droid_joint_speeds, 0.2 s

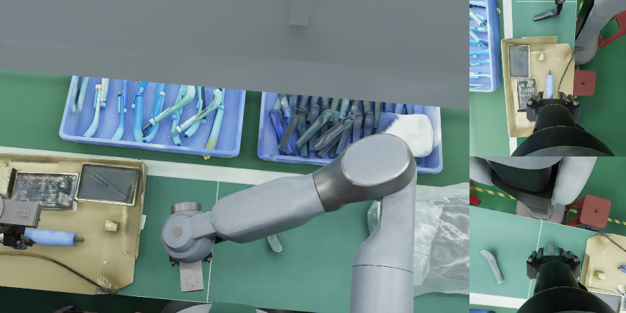R joints -151 -87 99 111 -5 -7 -65, 208 110 26, -6 6 -100, -21 98 7, 44. L joints 154 -20 -119 -124 3 17 85, 229 454 127, 0 4 -100, -100 -2 0, 48. Camera 115 -4 1154, 31 3 -95, 10 -99 0

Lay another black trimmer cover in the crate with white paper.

[-0.09, -0.02, -0.05, -0.05, -0.09, 0.00, 0.02, 0.58, 0.00, 0.00, 0.00, 0.00, 0.00, 0.00, 0.00, 0.53]
